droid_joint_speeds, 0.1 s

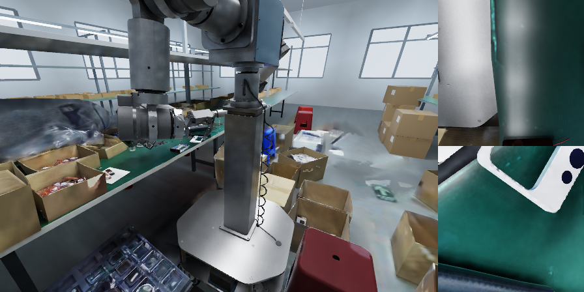R joints 137 -68 -34 56 -96 -57 -16, 355 -142 42, 5 1 -100, -100 -7 -5, 65, tips -105 -36 152, -141 -109 149, -113 -124 151, -52 -80 41, -35 -101 42. L joints -89 -81 -52 93 -150 33 -74, 394 155 112, -46 -50 -73, 63 39 -67, 74, tips -107 44 149, -136 119 147, -114 139 148, -46 83 41, -29 104 40. Camera -275 735 401, 45 -81 -37, -88 -48 0

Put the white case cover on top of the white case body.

[-0.03, -0.14, 0.07, -0.02, 0.19, 0.09, -0.18, 0.63, 0.000, 0.000, 0.000, 0.000, 0.000, 0.000, 0.000, 0.000, 0.000, 0.000, 0.000, 0.000, 0.000, 0.000, 0.000, 0.00, 0.00, 0.00, 0.00, 0.00, 0.00, 0.00, 0.57, 0.000, 0.000, 0.000, 0.000, 0.000, 0.000, 0.000, 0.000, 0.000, 0.000, 0.000, 0.000, 0.000, 0.000, 0.000]
